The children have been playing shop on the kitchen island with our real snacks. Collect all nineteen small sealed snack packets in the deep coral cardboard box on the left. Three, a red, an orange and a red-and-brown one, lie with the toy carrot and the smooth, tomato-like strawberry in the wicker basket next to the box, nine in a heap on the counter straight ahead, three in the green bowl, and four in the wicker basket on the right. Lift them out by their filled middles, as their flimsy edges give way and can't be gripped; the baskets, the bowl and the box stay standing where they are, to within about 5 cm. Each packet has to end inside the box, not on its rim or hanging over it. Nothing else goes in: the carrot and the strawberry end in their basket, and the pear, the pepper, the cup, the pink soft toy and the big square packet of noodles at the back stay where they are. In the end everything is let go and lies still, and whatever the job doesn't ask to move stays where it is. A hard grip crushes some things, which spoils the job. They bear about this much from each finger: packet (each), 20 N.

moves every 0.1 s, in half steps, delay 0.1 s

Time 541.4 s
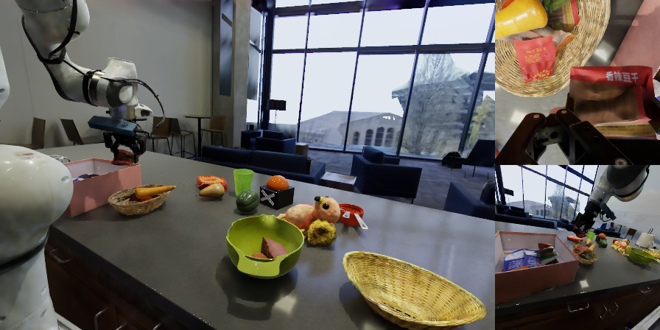C513 R384551470485596525401484503070e406446344

R440506559502510504500
R429504566502510504500
R441504555502508504500
R438506558502508504500
R437508559500510503500
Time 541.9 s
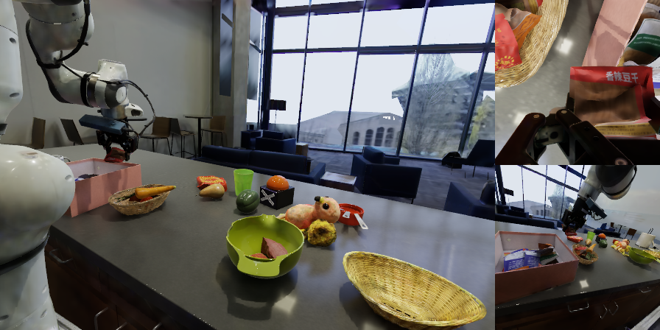C513 R373551478484595526402482508070e406448353

R428506565500510503500
R441506552500508503500
R437508554499508504500
R435508555497510503500
R429506560497510503500
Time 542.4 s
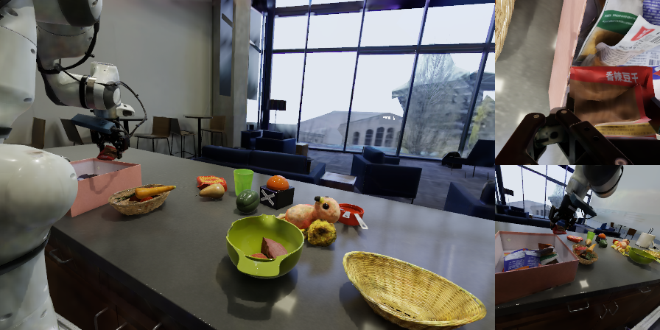C513 R361551487484595527403479513070e405453362

R442506551497508503500
R441508552497508503500
R440508556497510503500
R432508563499510502500
R444508552497508500500
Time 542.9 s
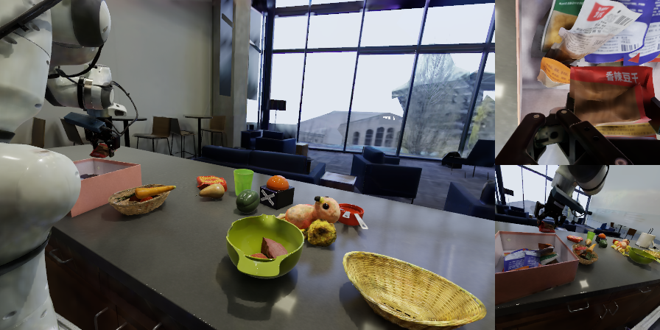C513 R348551496482595527405476519070e403458372

R441512555497508500500
R438514558497508500500
R430514564499510502500
R442514553499508502500
R445534550499508502500
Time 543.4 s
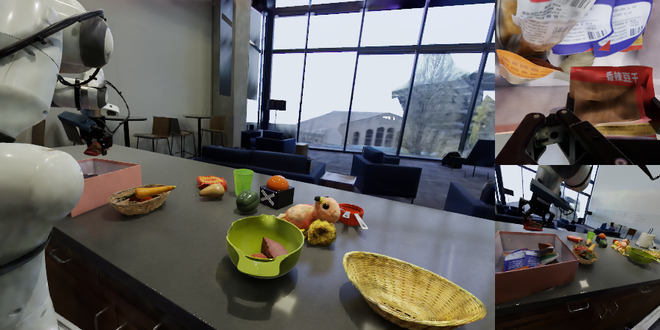C513 R336551504481594527406474524070e398466381

R449552551497508500500
R445566553497510500500
R458554543500508500500
R469568534
R481572526
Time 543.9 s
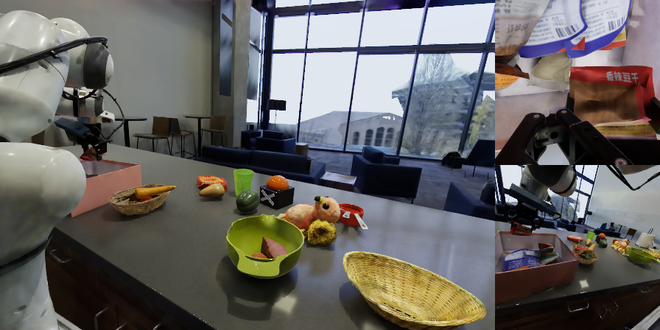C513 R328560510480595525408473529070e394476388

R486574522
R488570521
R489548517
R490540515
R491532514
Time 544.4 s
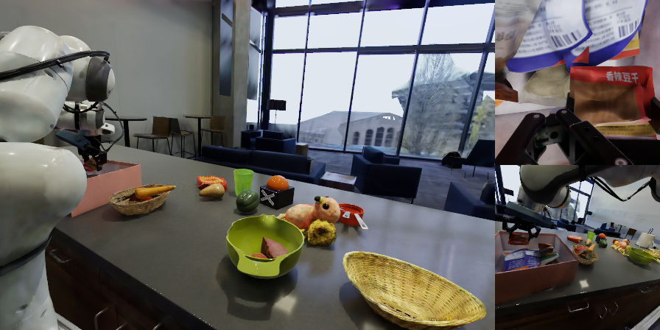C513 R327572512481595525408473530070e392482392

R494530513
R494530513
R495528512
R495528512
R494526510
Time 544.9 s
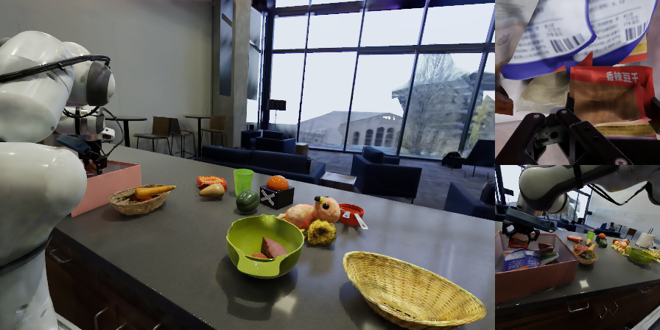C513 R326576512480595525408473530069e391484393

R494526510
R495522509
R495518509
R496516507
R496514507
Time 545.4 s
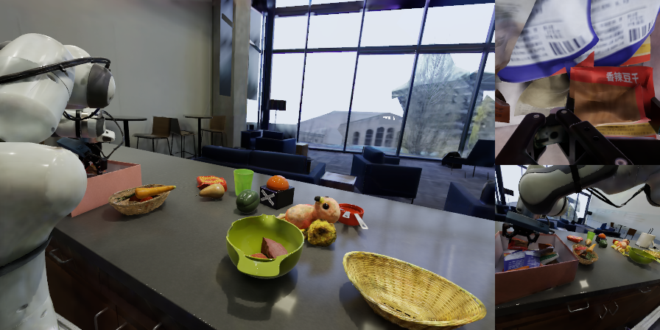C513 R326578513480595525408473530069e390485394

R496514507
R498514506
R498512506
R499510504
R500506503
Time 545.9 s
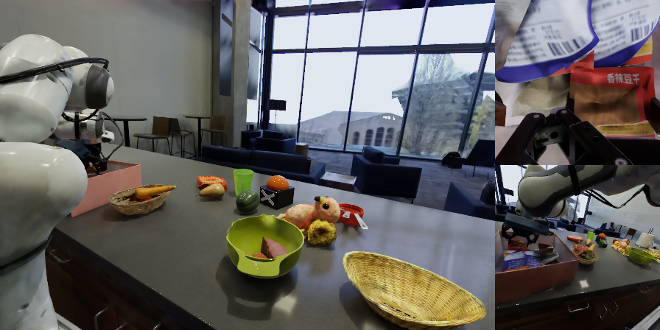C513 R325579513481594527408474529069e390486394

hold
hold
hold
R501506498
R501512498
R501518498
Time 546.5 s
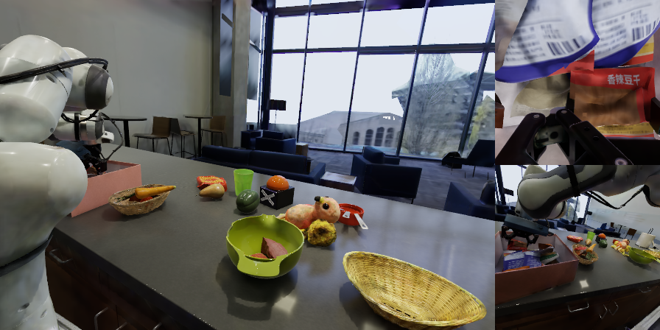C513 R325580514482594527408474529069e389486394

R501518498
R500500500
R500500500
hold
hold
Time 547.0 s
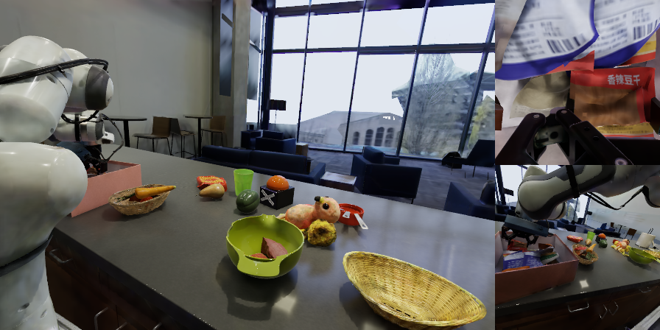C513 R325580514481594528408473529069e389486394

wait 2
R500500497500500500513
R500498497500500500513
R502490494500500500511
R504478493
R505448491
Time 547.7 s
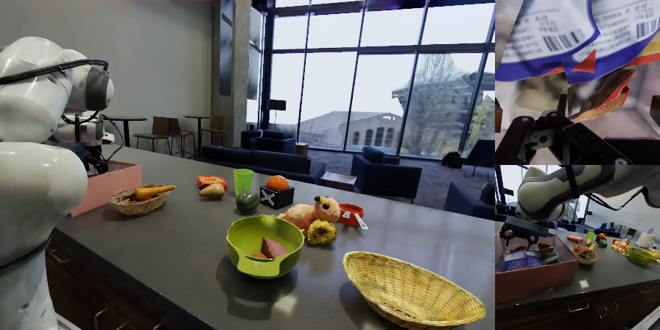C513 R325581514481594527408473529082e389486394

R509422489
R521384478
R534358466
R554372448494496498480
R571396431493492496480
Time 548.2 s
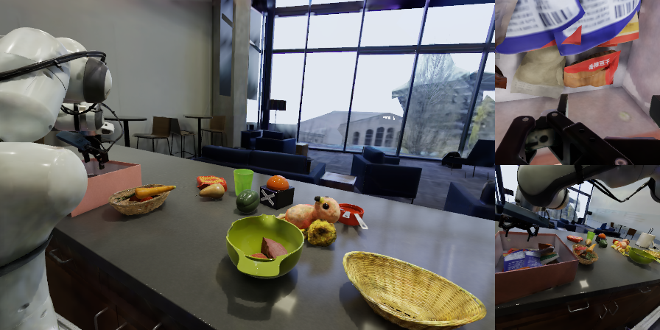C513 R328564515483594531408474529080e391480391

R578426417491488495483
R564456421491488498492
R565476413491486498500
R567488408493484496500
R577492402491484495500
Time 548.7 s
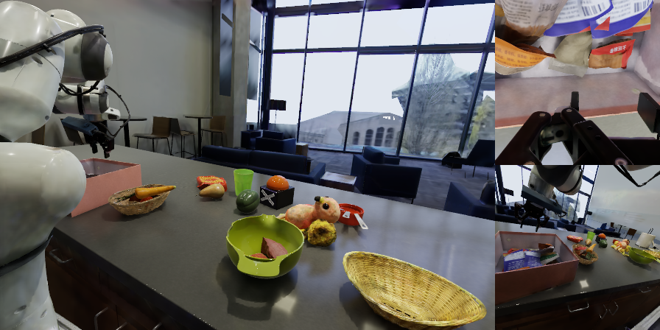C513 R340556508486595528406478526062e396469383

R565490413494486498500
R565488413496486499500
R567488410496484499500
R574490408497484497500
R562490419498486499500
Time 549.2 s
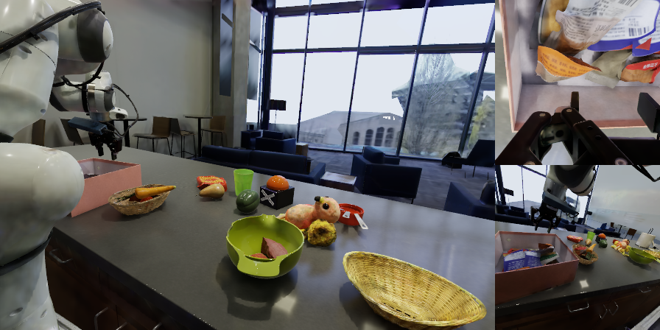C513 R353556499488597524404483521062e401462376

R564490418498486499500
R565492413498486499500
R573492410498484499500
R560492420500486500500
R562492419500486500500
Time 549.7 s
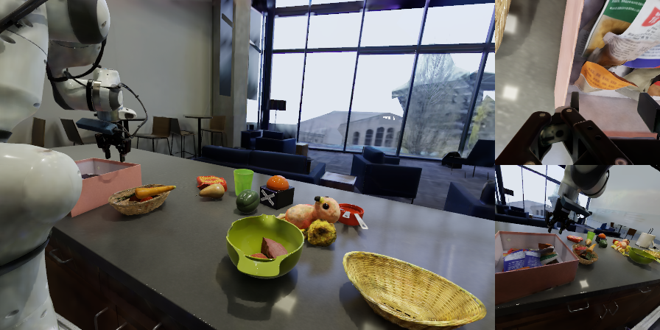C513 R367556490490597521402487515062e405455368

R564492418500486497500
R570492413500486497500
R559492424500488497500
R563492422501486498500
R567492420500486497500
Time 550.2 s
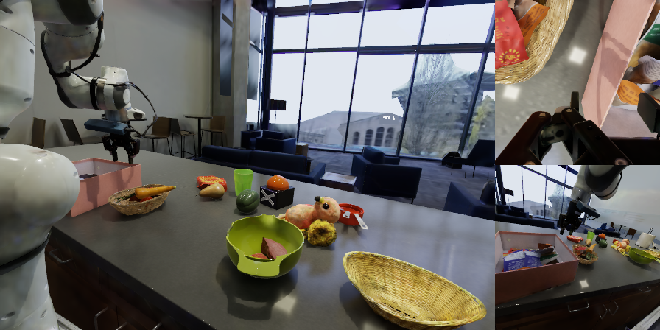C513 R378555481492598519401490510062e407451359

R576494415500486497500
R563494425500488497500
R564494423500488497500
R567494420500486497500
R573496415498484499500
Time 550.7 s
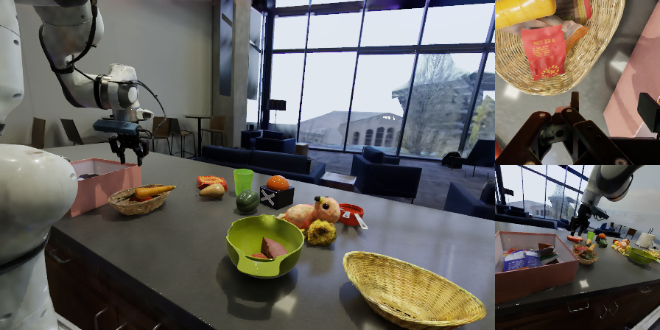C513 R391556472495598517400494504062e408448351

R561494424498488499500
R563494422498488499500
R565494419498486499500
R570496413497484497500
R560494422497488497500
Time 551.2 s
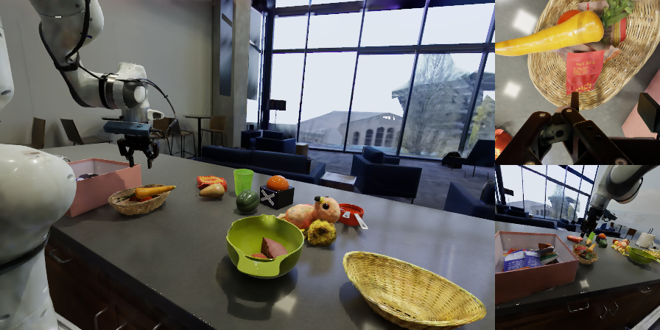C513 R404556464496599515400497498062e408446344

R560494420497488497500
R561494418497486497500
R569496414497484497500
R559496424498488499500
R560496422498488499500
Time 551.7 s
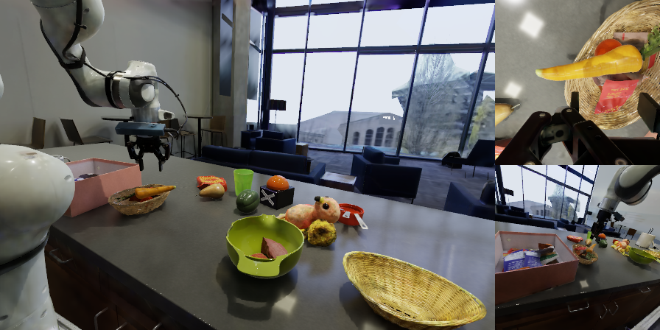C513 R417556455499599513400500492062e409444337

R560496420497486497500
R566496415497484497500
R555496426497486497500
R559496424498486496500
R561496424497486495500
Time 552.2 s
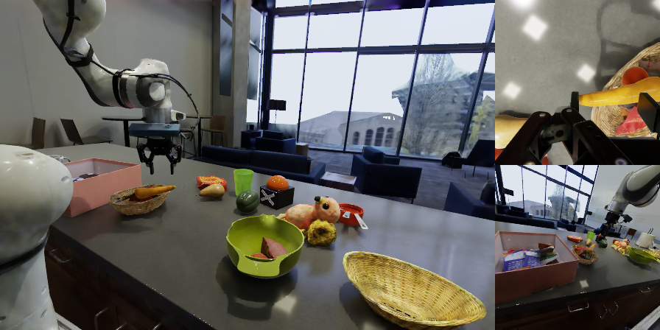C513 R429556446500599511401501487062e409444331

R571498419497484495500
R559498427497486495500
R563498425497486495500
R564498423497484495500
R571498419496482492500
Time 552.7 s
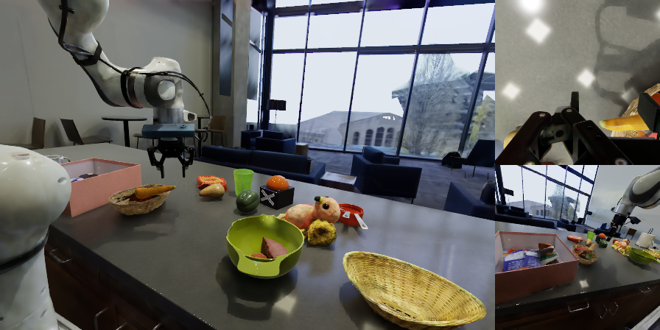C513 R442556437501600509402503481062e409444326

R558496428497486495500
R557496425497486495500
R560496425497484495500
R567498420495482493500
R553498430497486495500
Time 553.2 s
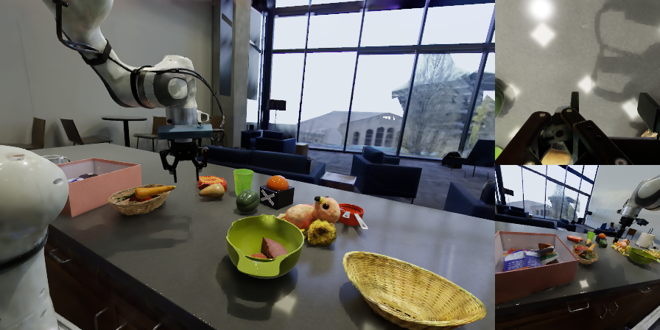C513 R455556428504600507403506475062e409444322

R553498430497486495500
R555498428497484495500
R564498423497482495500
R552498432497484495500
R552498432497484495500
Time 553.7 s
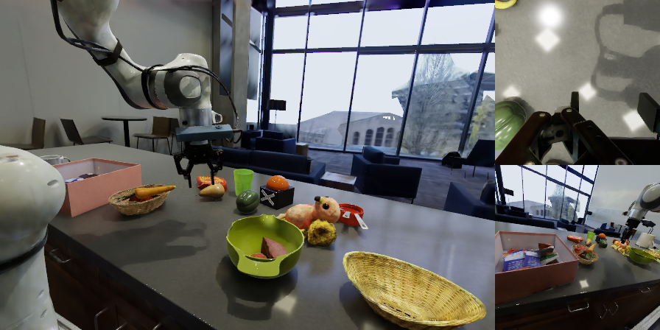C513 R469556419507600505405508469062e410444320

R553498430495484496500
R562498426495484496500
R548498436497486497500
R551498436497486497500
R553498437495484496500
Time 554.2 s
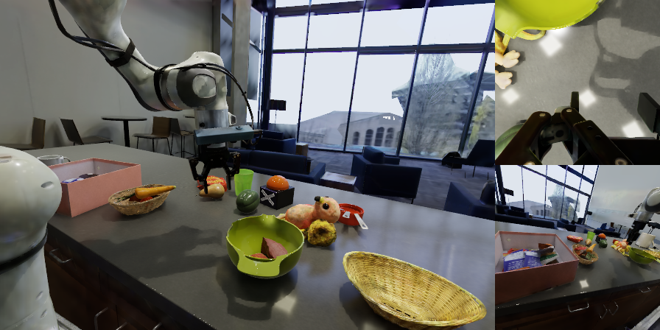C513 R481556409509600503407509464062e411444318

R562496432497482495500
R550496443497484495500
R555496444497484495500
R559496445497484495500
R569496443497482495500
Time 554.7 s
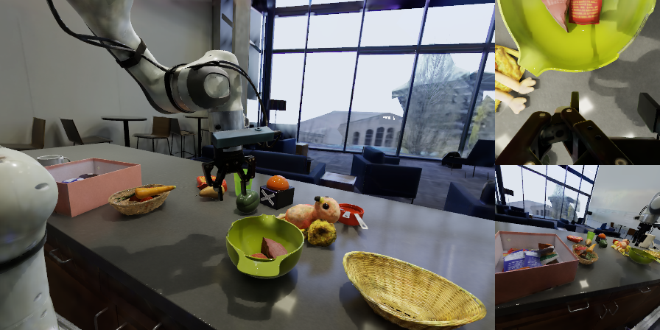C513 R492556399511599500410510457062e412444318

R560496454498486496500
R563506456498484496500
R567516457497484495500
R571524455497482495500
R562522460497486495500
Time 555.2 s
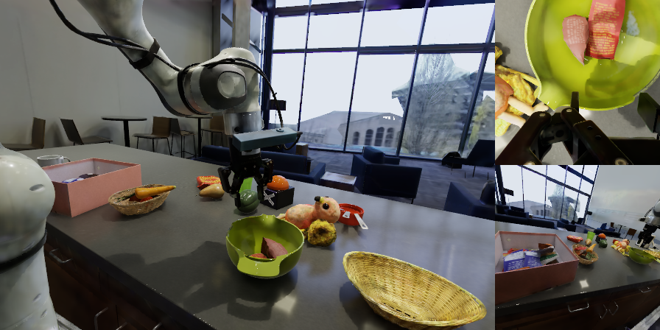C513 R504557390513599499413511452062e414444319

R551528470497486497500
R539530478498488496500
R531532484498490496500
R527530486500490497500
R522526490500490497500
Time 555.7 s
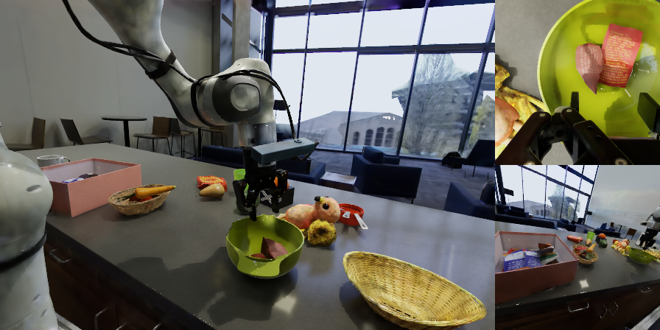C513 R511563385514599497415511449062e418444323

R519520490500492497500
R516514490501492498500
R515512492501492498500
R515512492501492498500
R514512493501492498500
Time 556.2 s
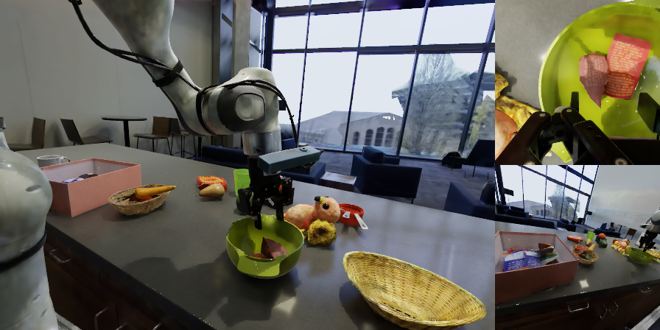C513 R514567383515599496416511447062e420444326

R509508495501494498500
R505504497503494497500
R504502498504494498500
R501500498504494498500
R501498498503494500500
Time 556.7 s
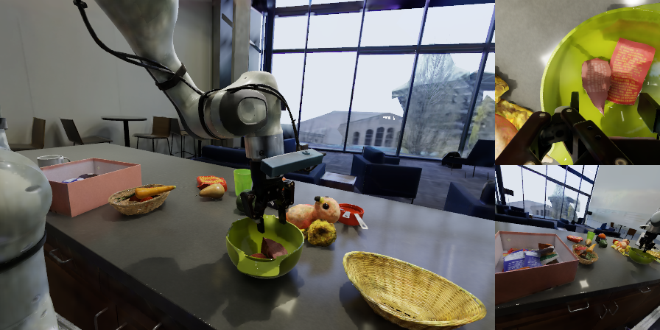C513 R515568383515599496416511447062e421444327

R500498497503494500500
hold
R496500502
R492500504
R491502505
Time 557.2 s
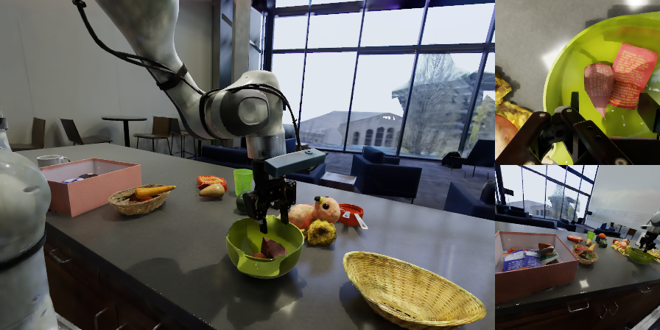C513 R517568382516599497418512445062e421444327

R489502504
R490502502
R493500499
R496498499
R498496499
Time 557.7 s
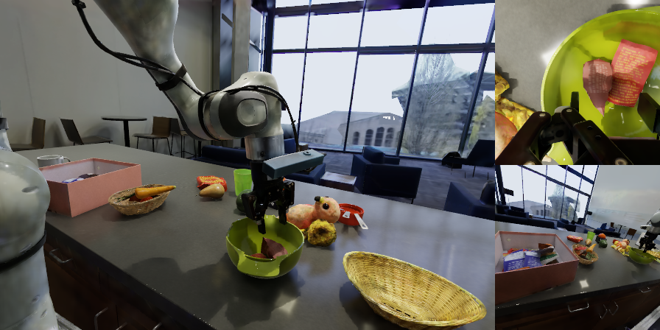C513 R516568383515599497417511445062e421444327

R498496499
hold
hold
hold
hold
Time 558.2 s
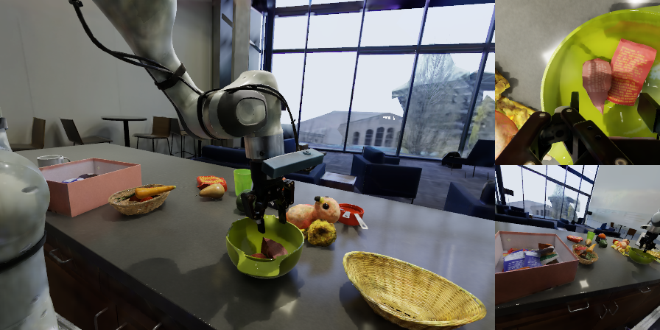C513 R515568383516599498417512445062e421444327

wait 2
R502506501
R504512501498498499500
R504518501
R507522501
R510522501497498497500
R513524500
R513526500495496496500
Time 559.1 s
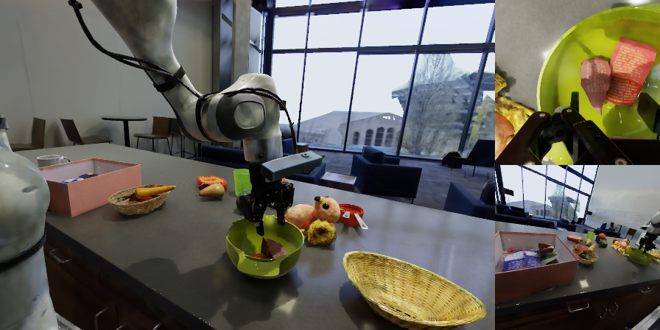C513 R515570383516599498418512444062e421444327

R514528499495496496500
R514528499494496498500
R515528497493496496500
R518528497494496495500
R518528497494496495500
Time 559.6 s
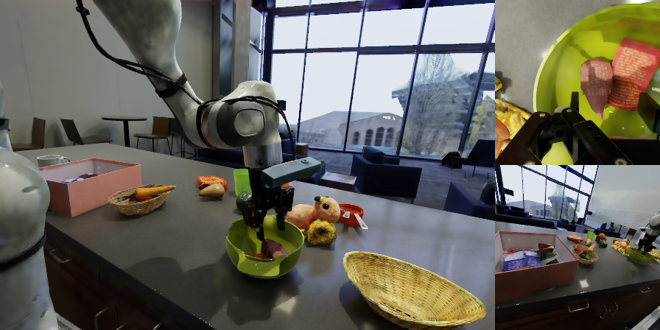C513 R515573383516599497419512443062e423445330

R518528497494496495500
R517528496493496496500
R518528494493496496500
R518526494494496495500
R518526494494496495500
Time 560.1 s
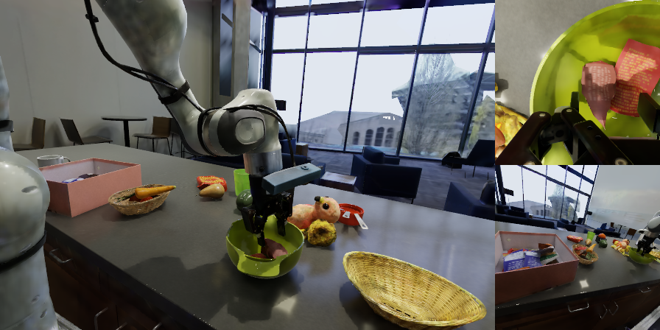C513 R516577383517599497420512442062e425445333

R518526494494496495500
R518528494495496496500
R518528494495496496500
R516528493495498496500
R515528494494498498500
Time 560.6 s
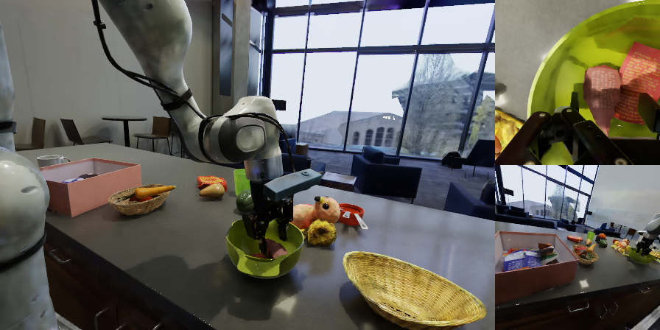C513 R517581383518598496420512441062e427446335

R514522496
R514522496
R515522497
R517524499
R517524499
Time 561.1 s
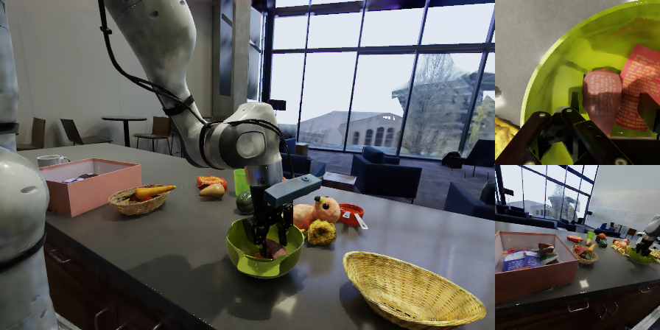C513 R517583382518598495420512441062e428447338

R515520497
R514514499
R513510500
R513510500
R513510500
R511508499
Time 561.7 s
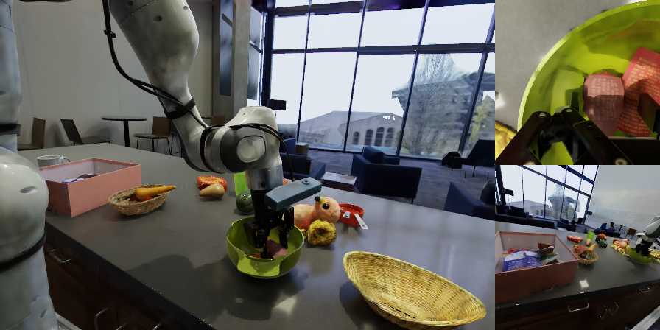C513 R518585382518598495421512440062e430447339

R510508501
R507506501
R506502502
R503496503
R500494503
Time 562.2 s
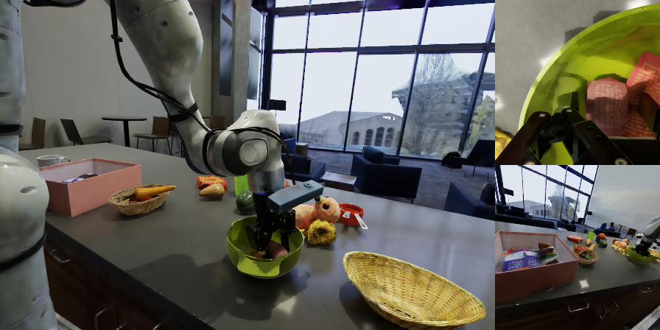C513 R519587382518598494421511440062e431448341

R499494502
R499494502
R499494502
R497496500
R497496500
R497496500
R496496499
R496496499
R497498497
R497498497
R497500497
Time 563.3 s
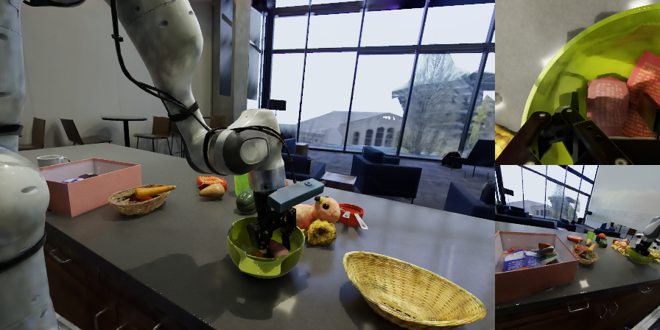C513 R520586382519598494421512440062e431448341

R495500496
R495500496
R495500496
R495500496500500500490
R494500498500500500490
R496502499500500500491
R496502499
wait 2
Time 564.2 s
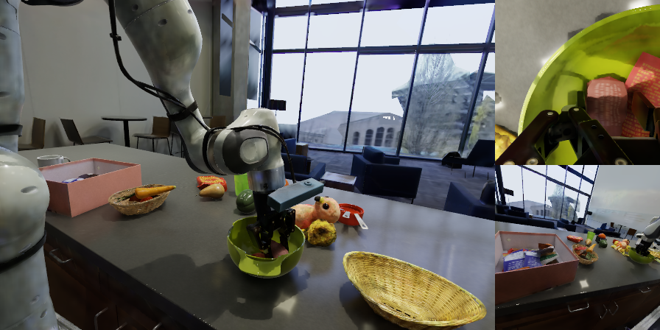C513 R519586382519598494421512439051e430448340

hold
hold
R502500501500502500505
R502500501500500500505
hold
hold
